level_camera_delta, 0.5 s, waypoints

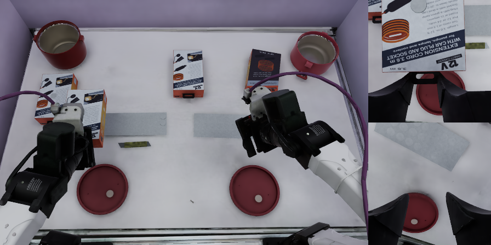R 207 733 288, -23 84 49, 90 -1 44, 62. L -256 720 251, -7 70 71, 100 5 5, 39. Camera 854, 2 91 42, 100 -2 0

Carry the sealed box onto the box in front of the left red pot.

R381500609521531479499 L414476593512508497493
